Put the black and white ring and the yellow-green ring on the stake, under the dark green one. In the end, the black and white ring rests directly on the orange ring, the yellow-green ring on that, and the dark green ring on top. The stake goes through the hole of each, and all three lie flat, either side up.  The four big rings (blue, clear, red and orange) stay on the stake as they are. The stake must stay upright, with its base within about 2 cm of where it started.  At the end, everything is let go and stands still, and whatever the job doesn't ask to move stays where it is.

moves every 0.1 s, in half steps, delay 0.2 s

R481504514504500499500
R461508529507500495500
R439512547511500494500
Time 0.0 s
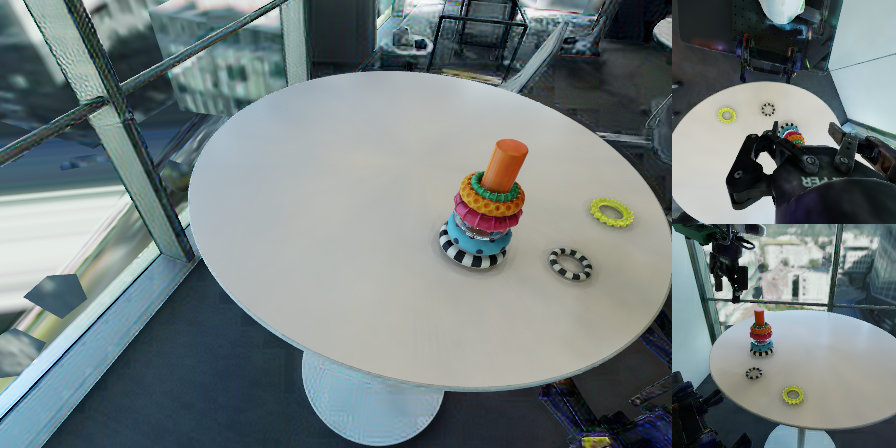C546 R587544323488597481421479443088e653449234

R423514558512500490500
R417518567513502488500
R416520571513502488500
R417526575515502489500
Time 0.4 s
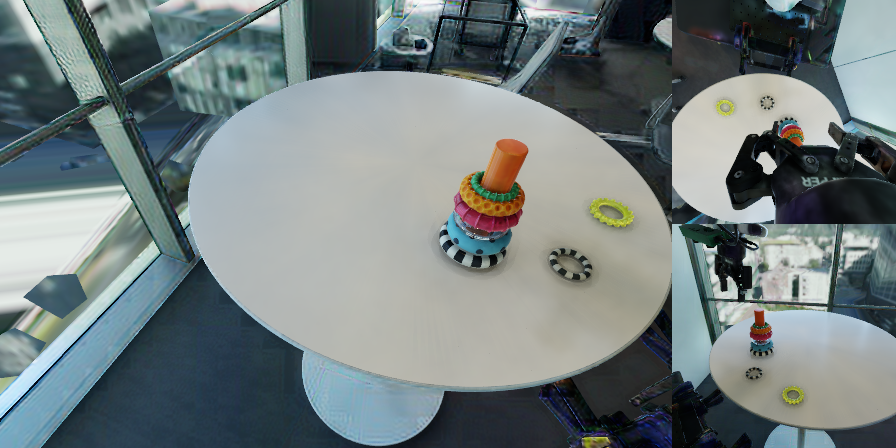C546 R580545327490598485421483441088e649448238

R419528575515502489500
R422534572515502489500
R425538568515502489500
R444530554510502492500
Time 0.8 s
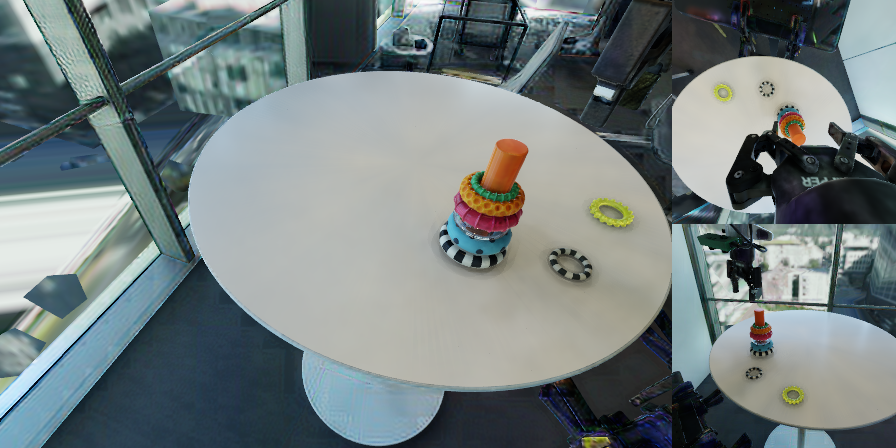C546 R568550336494600492420491440088e640447249

R454534546510502492500
R463532541509502494500
R468532538511502494500
R471528531509502494500
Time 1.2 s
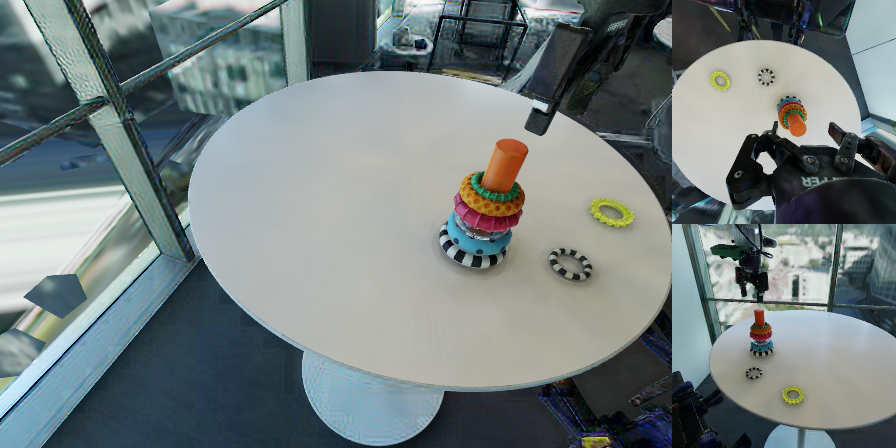C546 R561555342498600495420495440088e634448256

R477526524507502495500
R481522521507502497500
R486520518507502497500
R490518516507502497500
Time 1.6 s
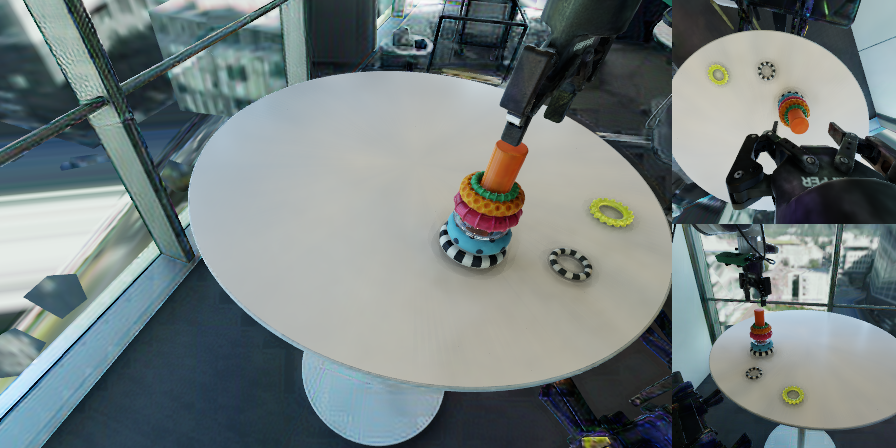C546 R558559344499600497420498440088e631449260

R491518514
R491518513
R491518513
R492512511
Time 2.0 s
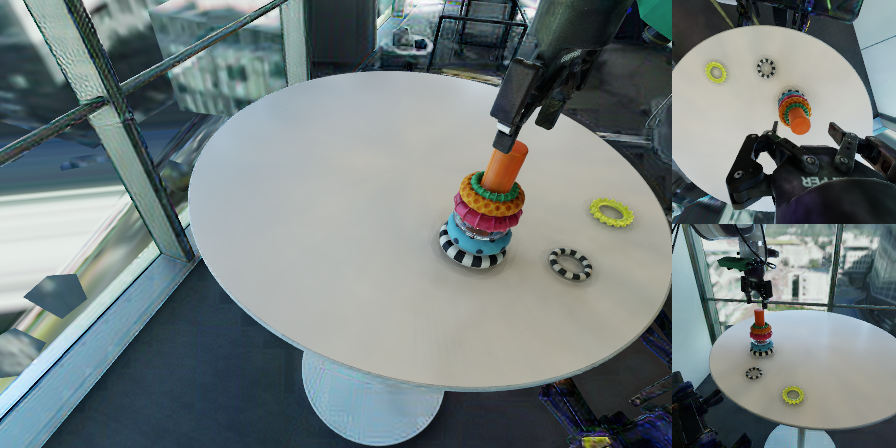C546 R557563345500600498420499440088e629449262

R494506509
R494502507
R496500507
R496498509
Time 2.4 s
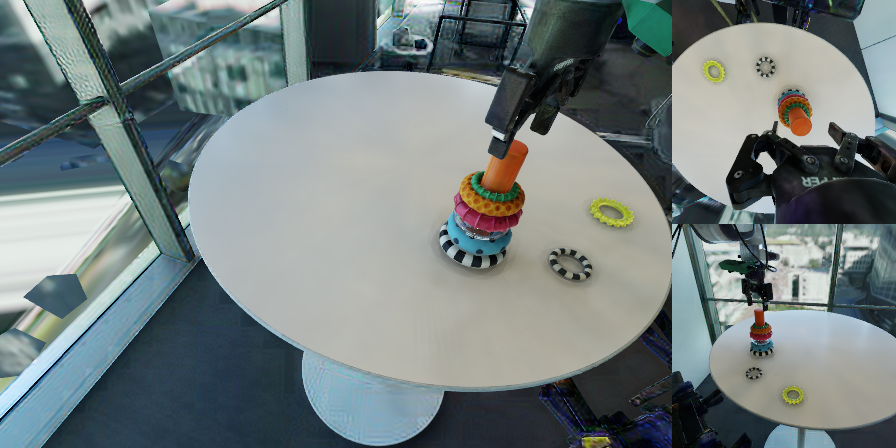C546 R557564345500600498420499440088e628450263

R496498509
R497500505
R497500504
hold
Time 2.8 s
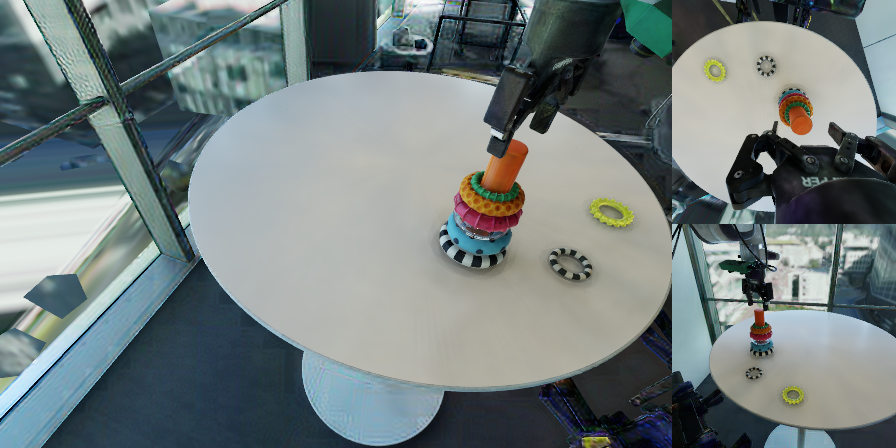C546 R556564346500600500420500440088e628450263

hold
hold
hold
R502508502
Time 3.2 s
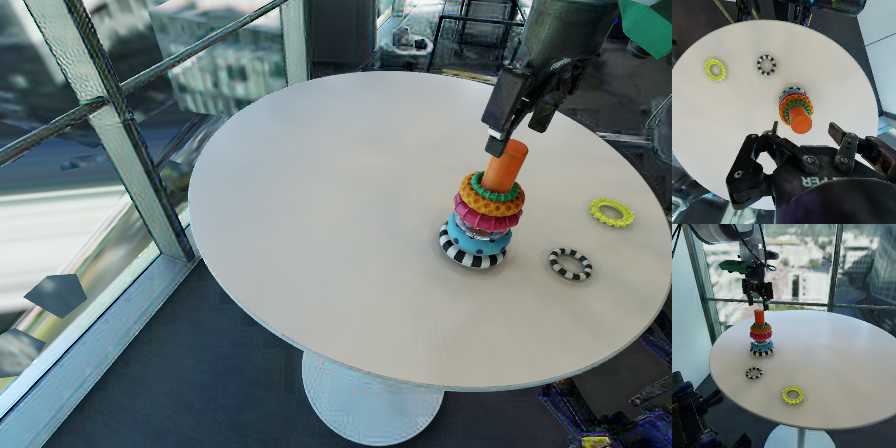C546 R556564346500600500420501440088e628450263

R501514504
R502520502
R502526502
R504528501
R504528499
R507528497
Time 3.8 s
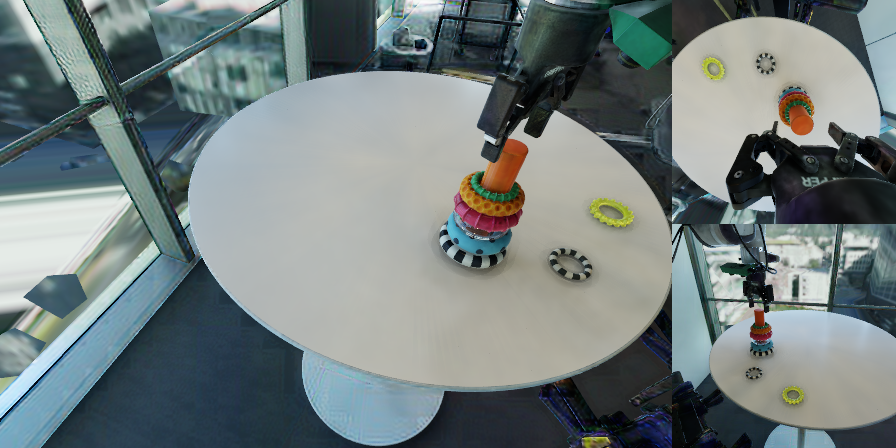C546 R555567347500600500420501440088e627450265

R507526497
R509526496
R509526496
R509526496
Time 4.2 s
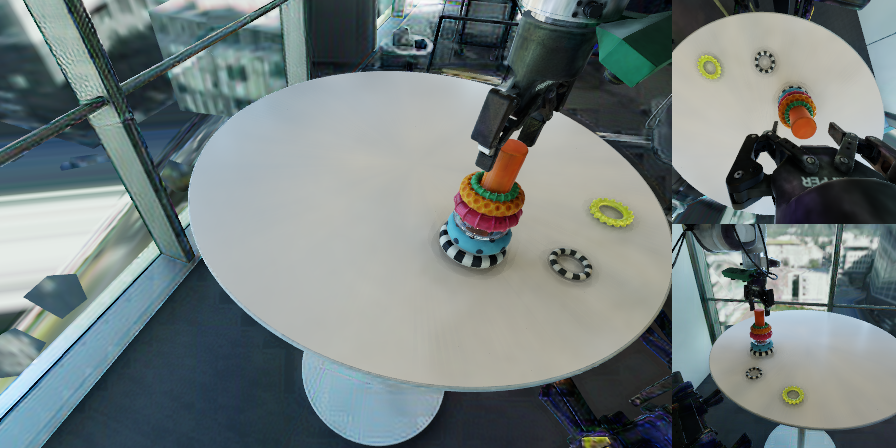C546 R555570347500600500420501440088e626451266

R509526496
R509526496
R509528496
R509528496
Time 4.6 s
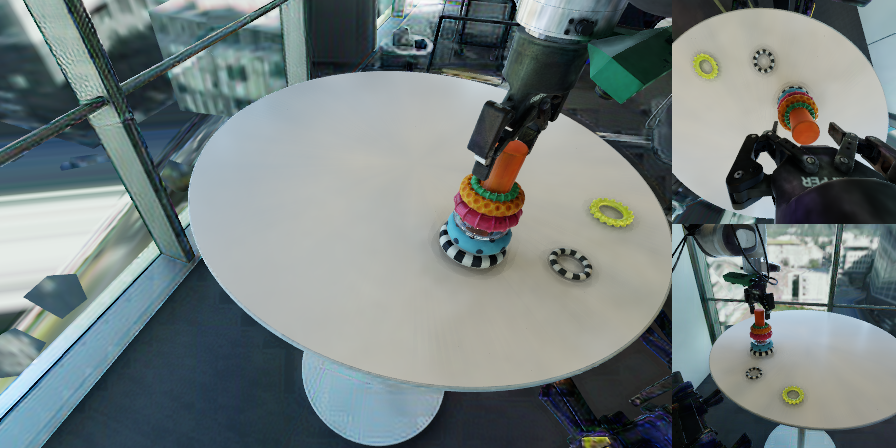C546 R555574347500600500420500440088e624451268

R509526496
R509520496
R509518496
R509518496
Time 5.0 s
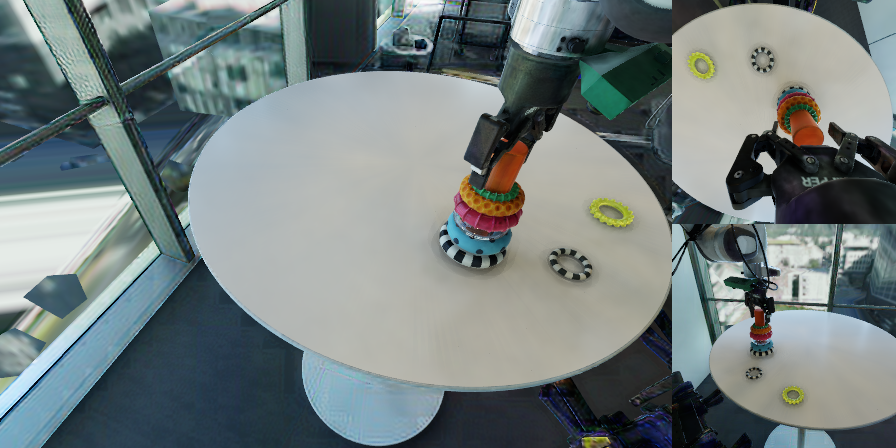C546 R555578347500600500420500440088e623452270

R509516494
R509516494
R509514494
R509510496
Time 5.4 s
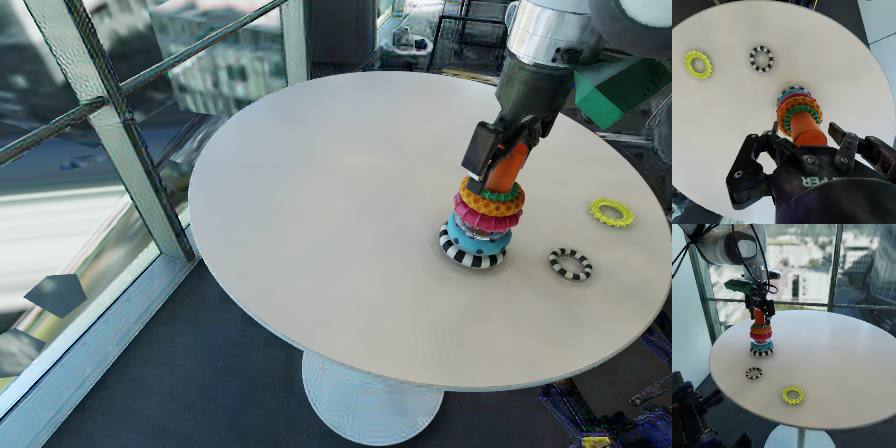C546 R555580347500600500420500440088e622453270

R509506496
R509504496
R509504496
R509504496
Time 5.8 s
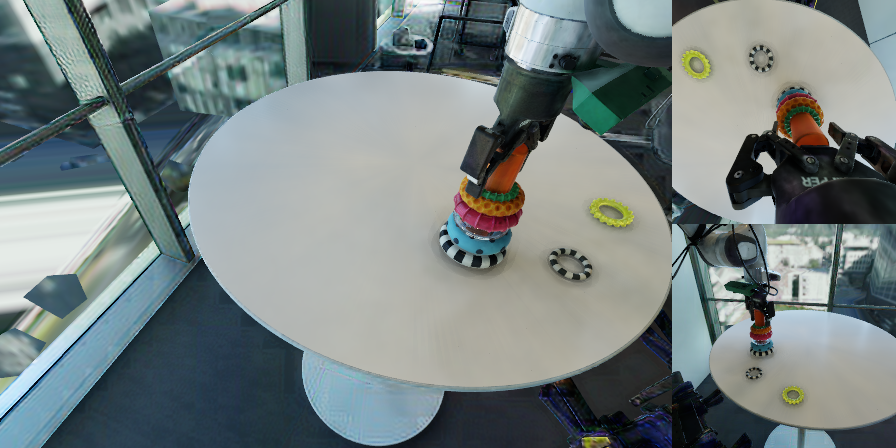C546 R555581347500600500420500440088e622453271

R509504494
R509504494
R509504494
R509504494
R509504494
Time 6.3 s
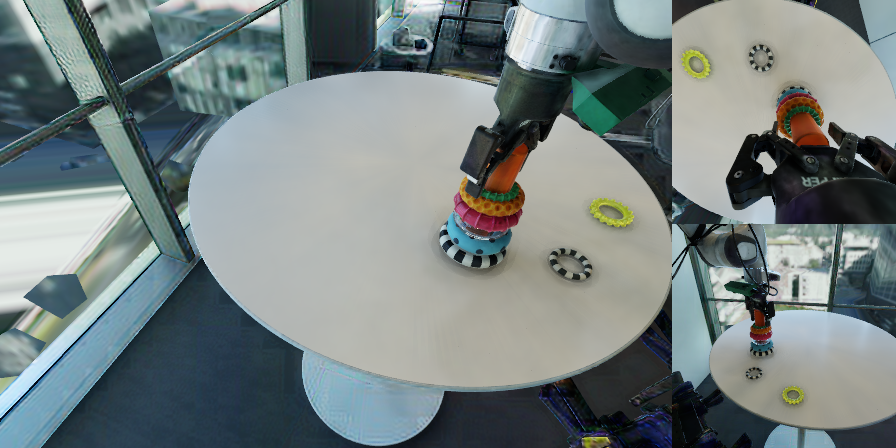C546 R555581348500600501420500440088e622453271

R509504494
R509504496
R509504496
R507504495
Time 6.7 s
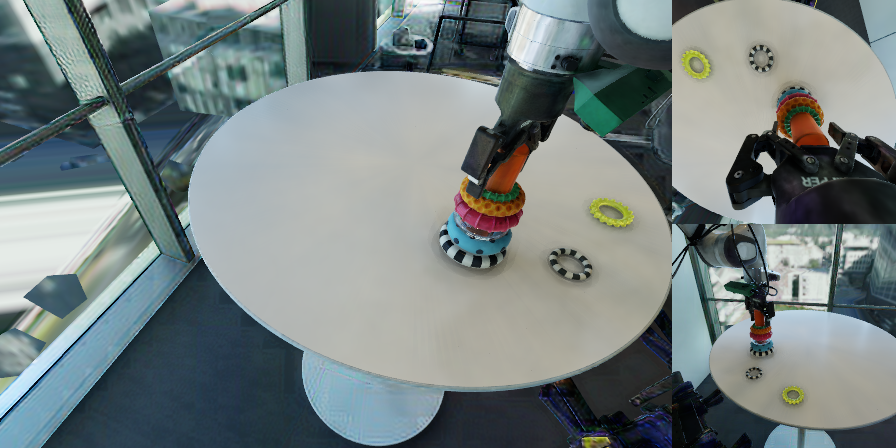C546 R555581347500600501420501440088e622453271

R507504495498502500465
R507504495498502500465
R507504495498500500468
R507504495498500500477
R507504495498500500487
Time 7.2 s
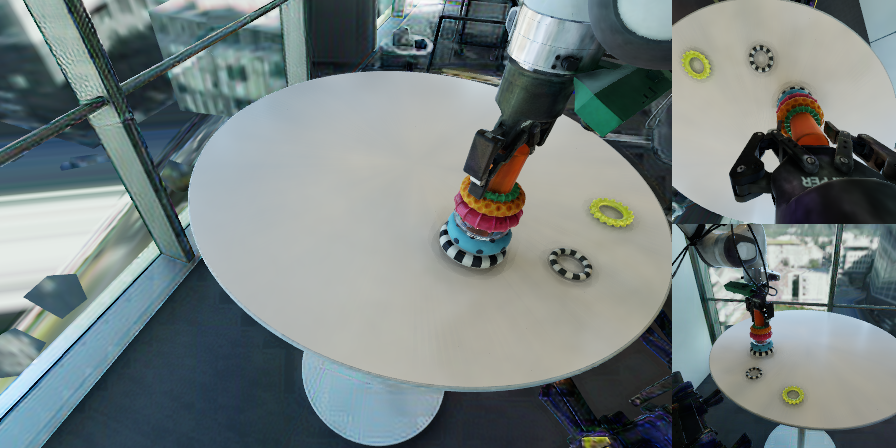C546 R555581347500600501420501440067e622453271

R507504495498500500490
R507504495498500500490
R507504495498500500490
R505504495
R505504495
R505504495
R505504495
R505480495
R505458495
R505430495
R505406495
R503388496
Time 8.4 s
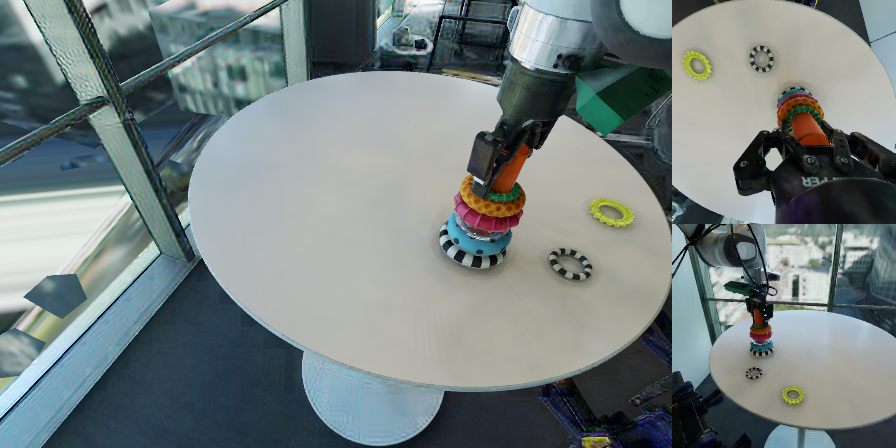C546 R556580347500600501420501441063e623452270

R500380498
R499380494
R500382490
R511410466
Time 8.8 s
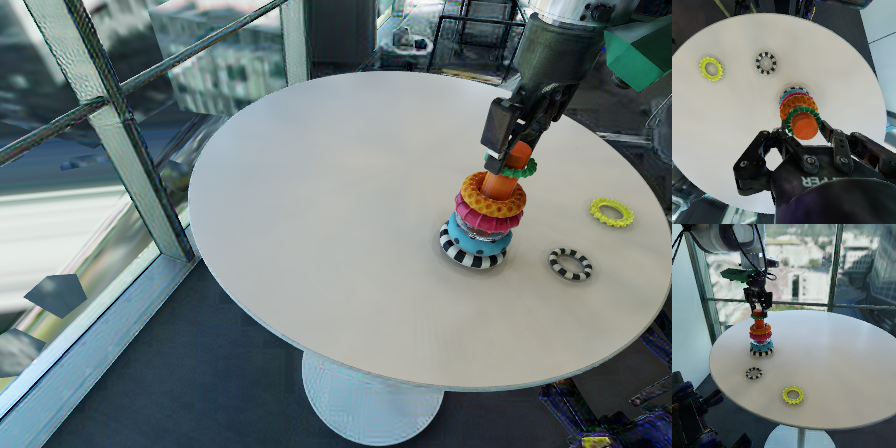C546 R557568347500600502419501441063e627450264

R520434443
R528468424
R531490406
R533508401
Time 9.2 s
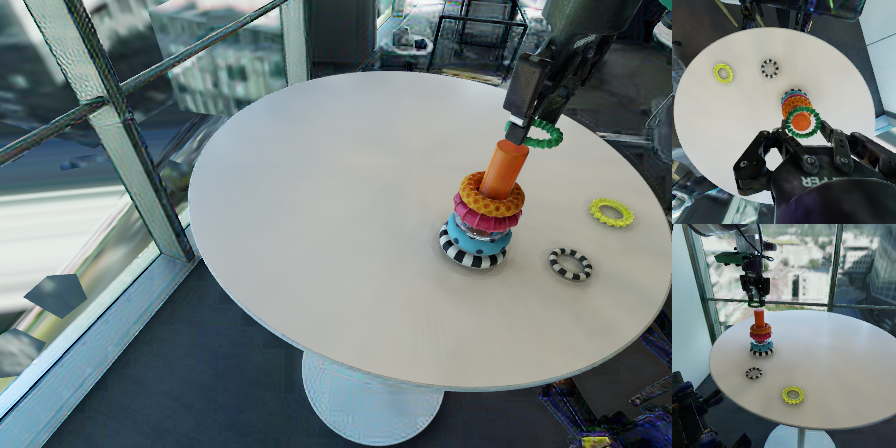C546 R560557343501600502420502441063e633448257

R531518400
R525528409499502506490
R521536419498502508490
R517548428498502508490
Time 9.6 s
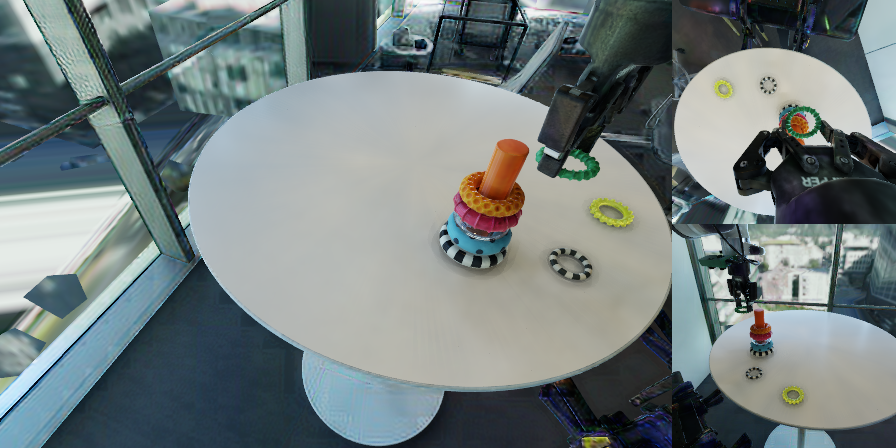C546 R565561332503600500420503440063e637447251

R513554437498502508490
R509562449501502506490
R503566456501502506490
R497568463501502506490
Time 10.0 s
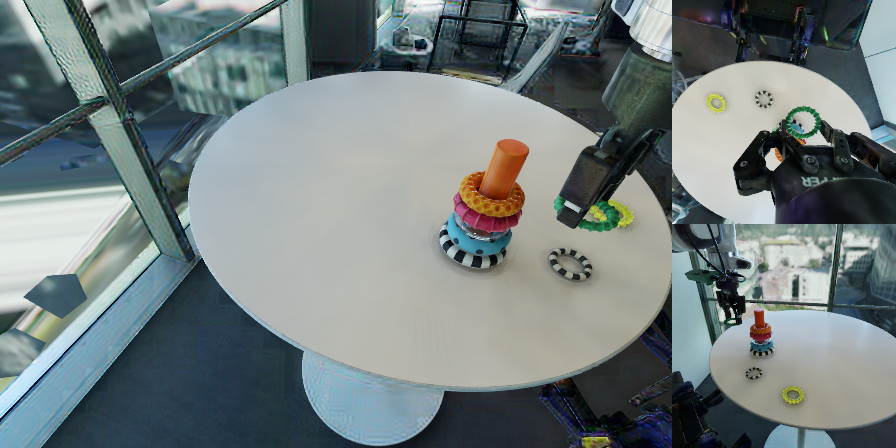C546 R570572321503600500420502440063e640447247

R494574470499500506490
R490578478499502506490
R487584483
R484586489
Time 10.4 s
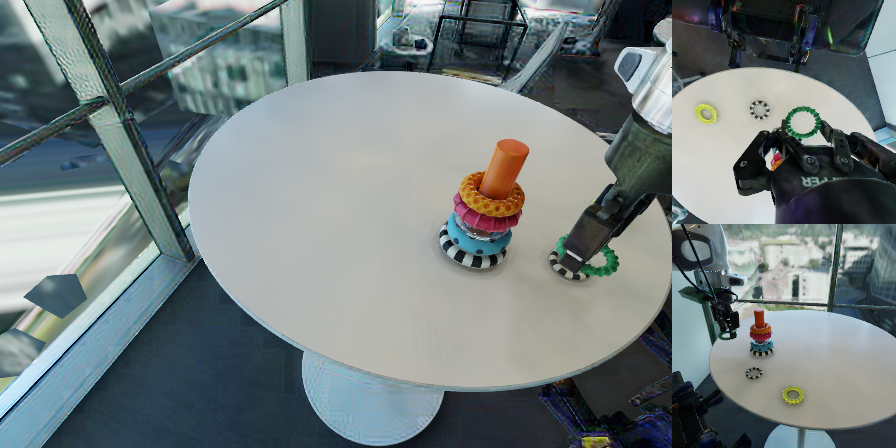C546 R573584316502600501420502440063e638447249

R481586494
R480562500
R479556504
R478548508
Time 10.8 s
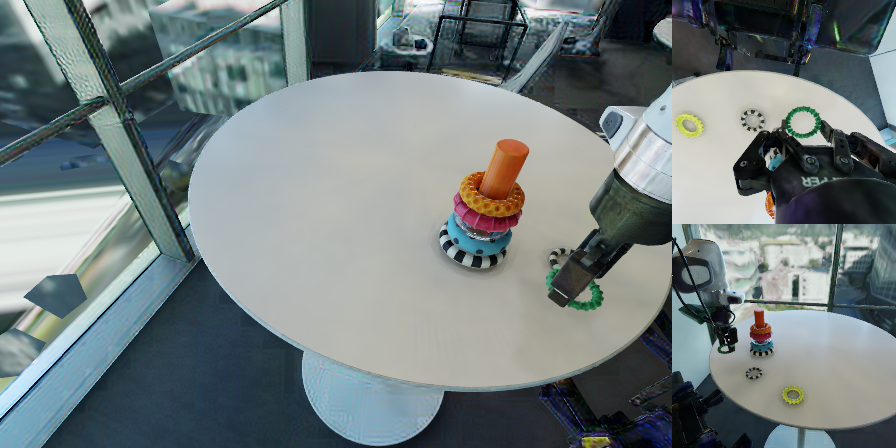C546 R574596314501600501420501440063e632448255

R480544508
R480538510
R482532510
R481526512
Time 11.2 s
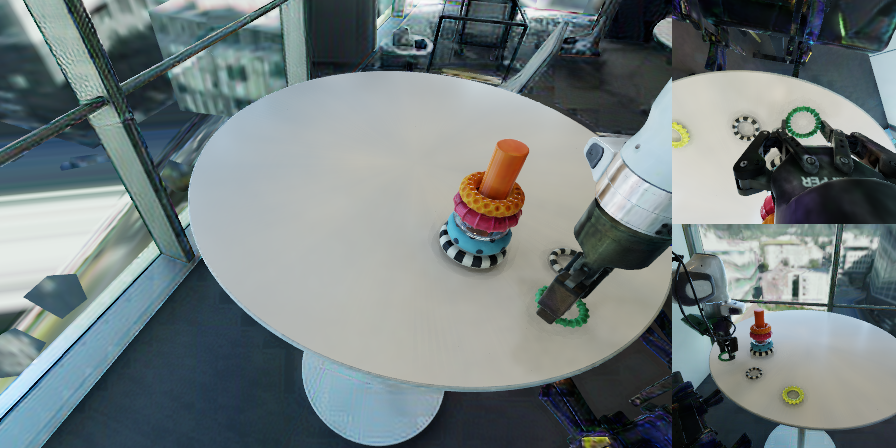C546 R574604313501600500419500441063e626450262

R481520514
R482518517
R482514517
R482512519
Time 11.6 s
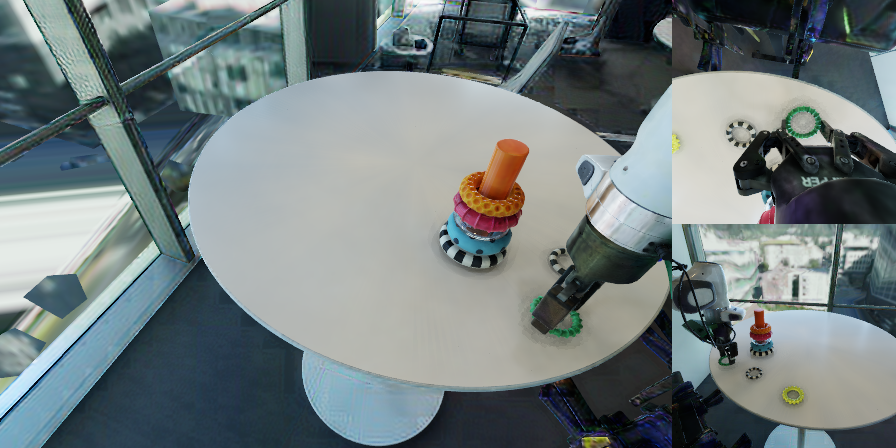C546 R574608312501600500419500441063e624451265

R482510519
R481508521
R481508521
R481504523
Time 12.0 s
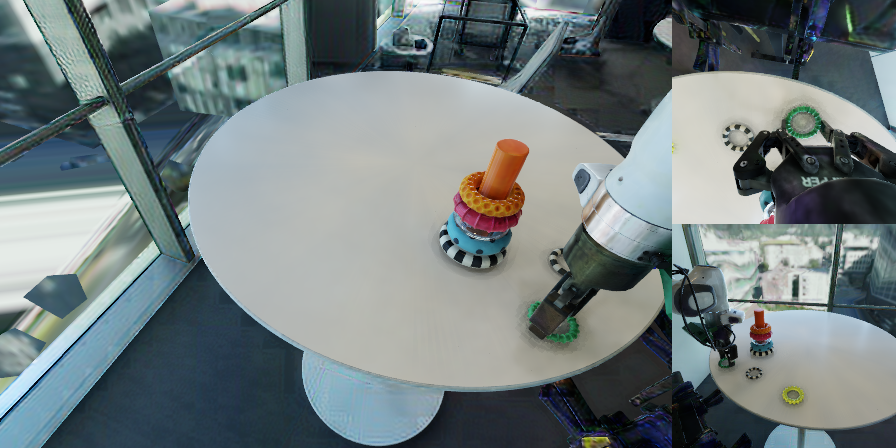C546 R574611312501600500419500441063e622452268

R483502523
R483498523
R483496523
R483496523
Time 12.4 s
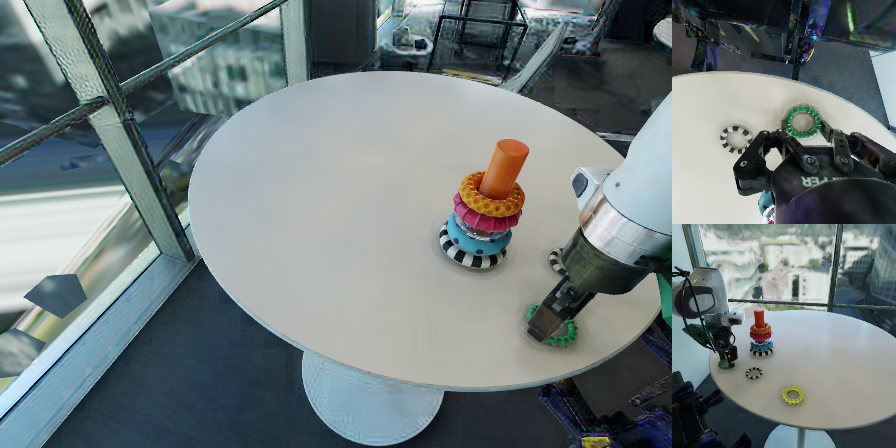C546 R574611311501600500419500441063e621452268

R483496523
R486498520
R491500513
R497502505
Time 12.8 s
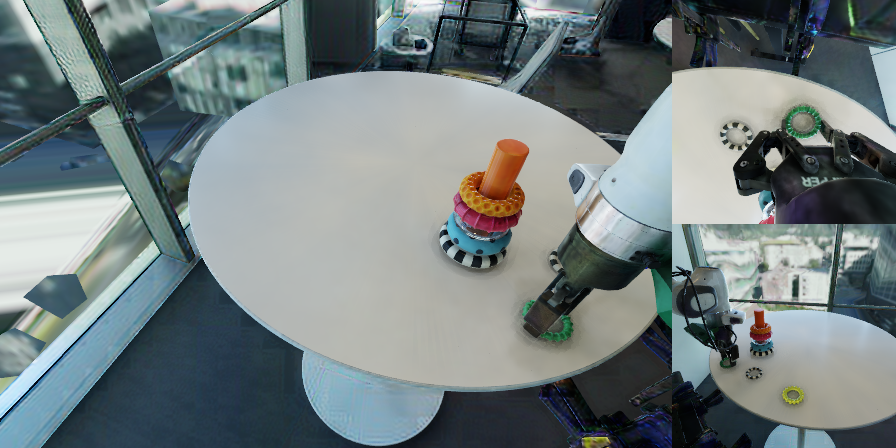C546 R572611313500600500419500441063e621453269

hold
hold
R504498499
R504496499
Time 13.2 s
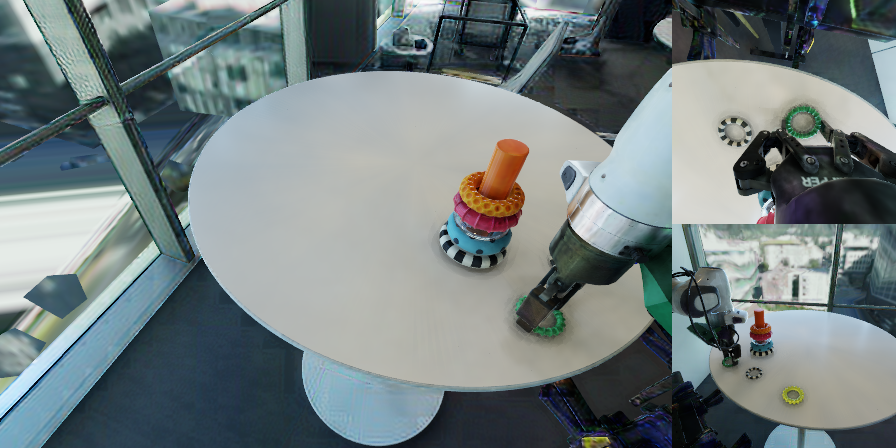C546 R571611315500600500419500441063e620453270

R502496498
R502496498
R502496498
R502496498
R502496498
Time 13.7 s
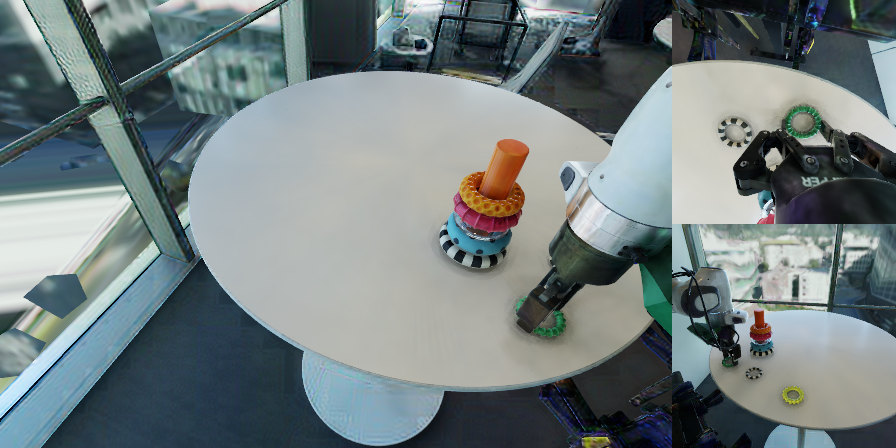C546 R571612314500600500419500441063e620453270

R502496498
hold
hold
hold
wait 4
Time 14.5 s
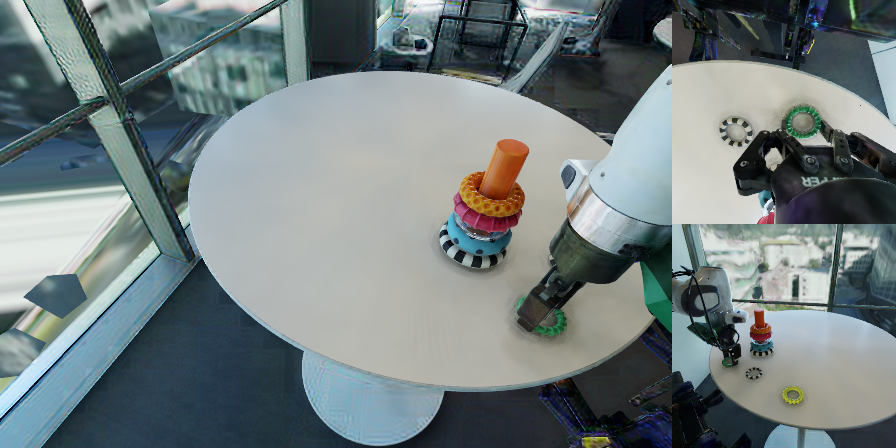C546 R571611315500600500419500441063e620453270

hold
R501500496500498500525
R500498498500498500525
R500474500500498500524
R502452502500500500516
R519438518500500500507
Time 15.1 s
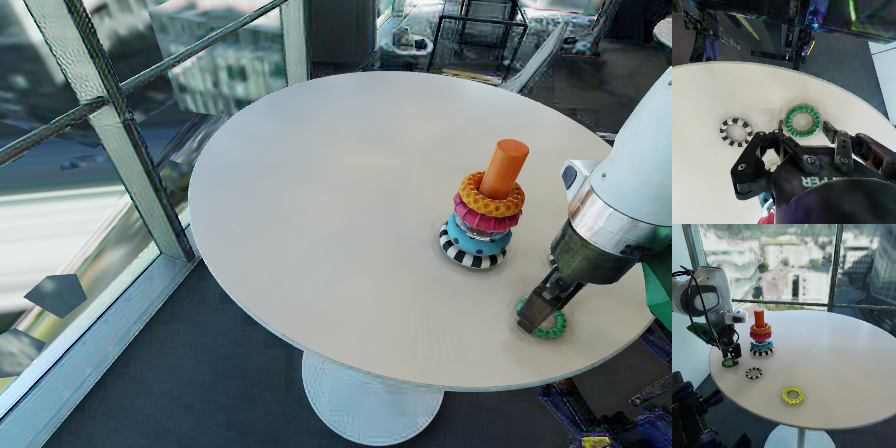C546 R571611314500600500419500441080e622452268

R534430535
R551446549
R562464558
R567484561
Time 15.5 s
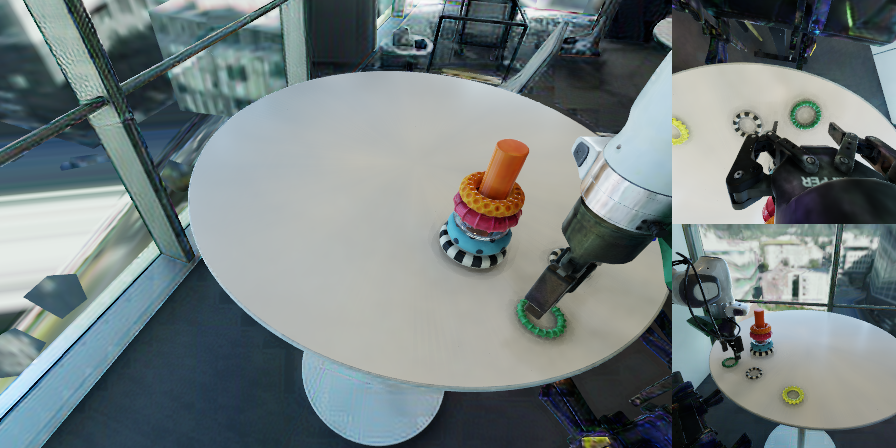C546 R574603318502600501419502441088e626450264

R567498563
R565508562
R559514563
R537516546
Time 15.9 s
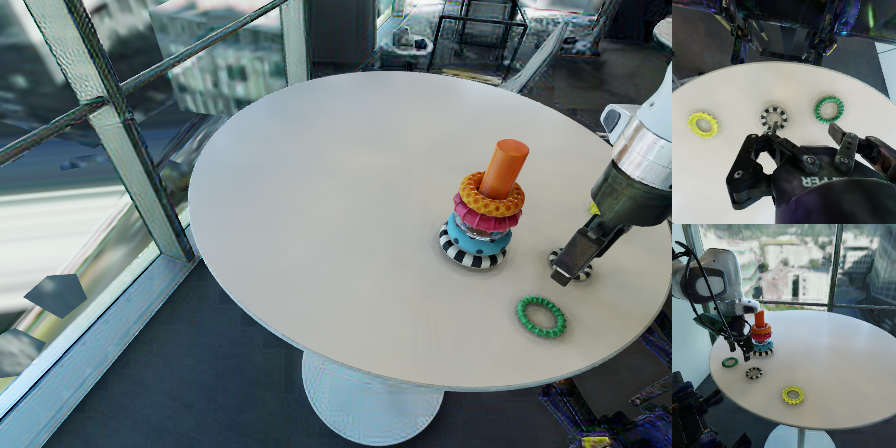C546 R586600328502600501419502441088e631449263

R523532539
R511544535
R505550536
R503548537
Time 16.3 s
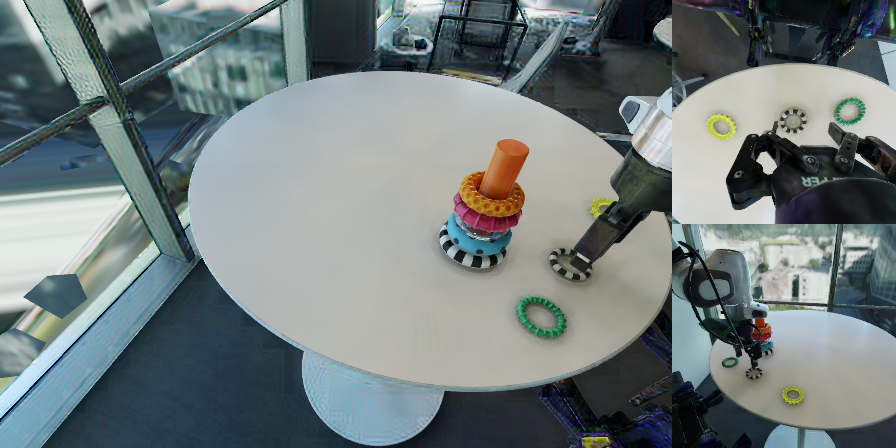C546 R593600332502600501419502441088e632449264

R497548534
R494544529
R490542527
R489540524
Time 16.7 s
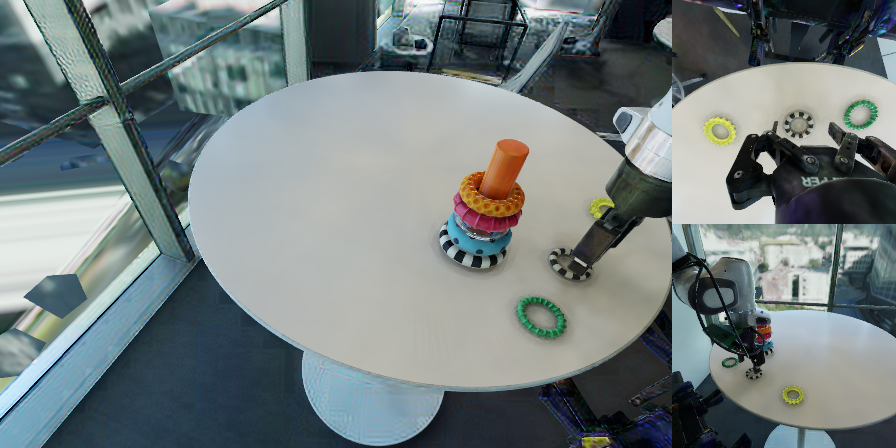C546 R595605333502600500419502441088e630451269

R489538524
R491536523
R491536523
R491530523
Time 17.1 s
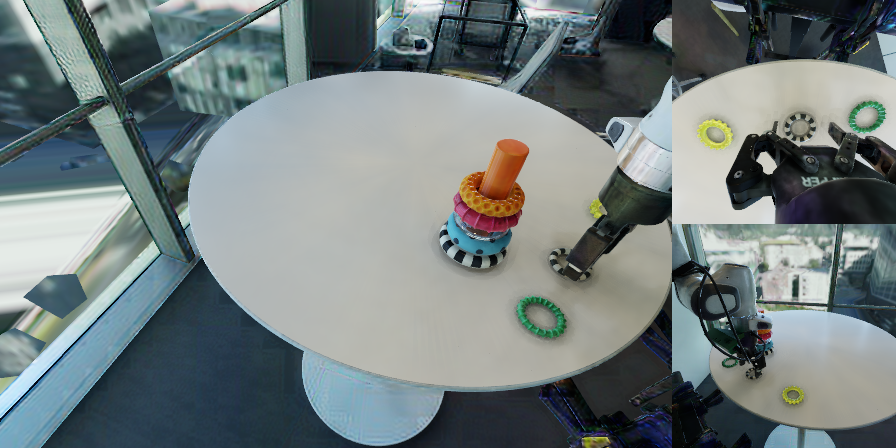C546 R595608334502600499419501441088e628452273

R491524523
R491520523
R491516523
R491516523
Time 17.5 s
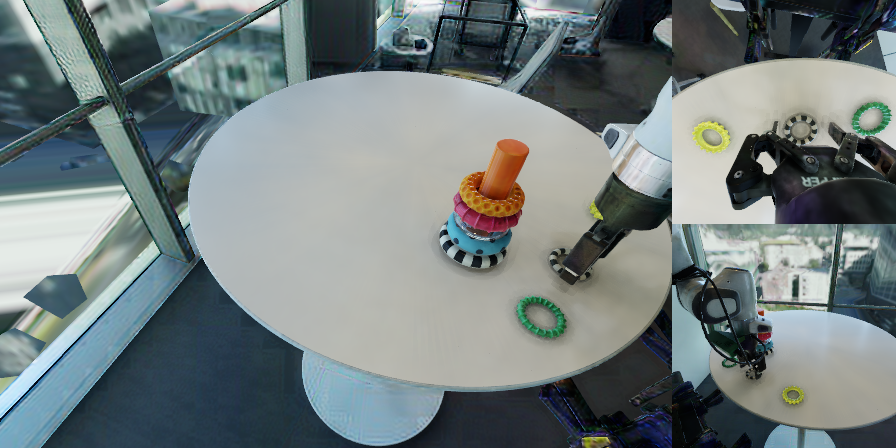C546 R595611334502600499419501441088e626453275

R491516523
R494516519
R495512513
R497508505
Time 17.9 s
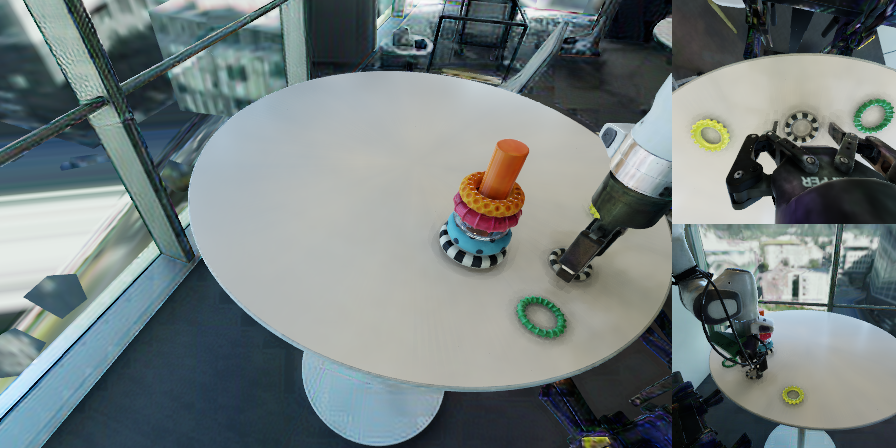C546 R594611335501600500419501441088e626454276

hold
hold
R498494498
R499494496
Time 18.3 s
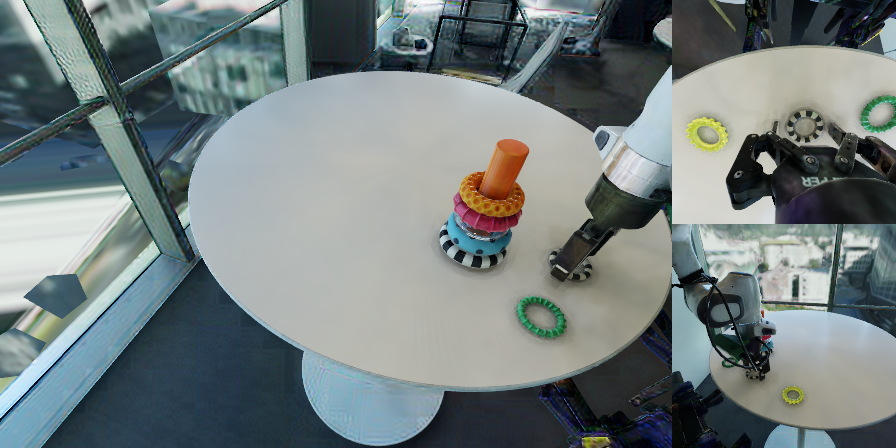C546 R594613337500600500419500441088e625455278

R499494496
R501494496
R500494498
R502494498
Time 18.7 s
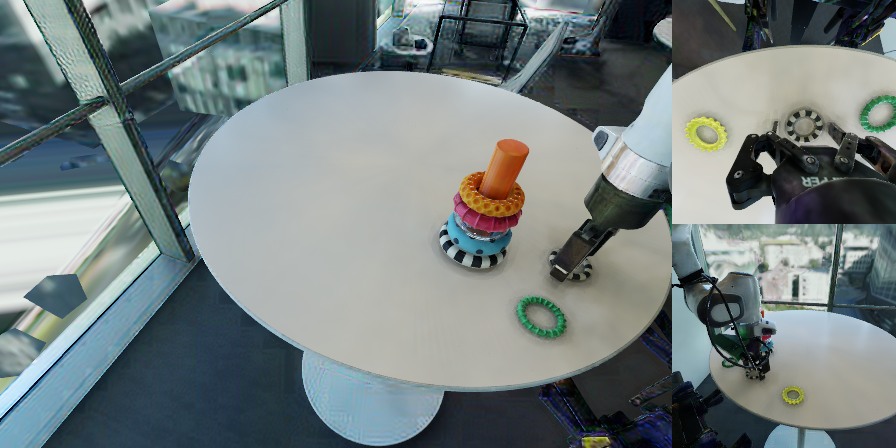C546 R593613337500600500420500441088e624455278

R502494498
R501496496
R501498494
R503498495
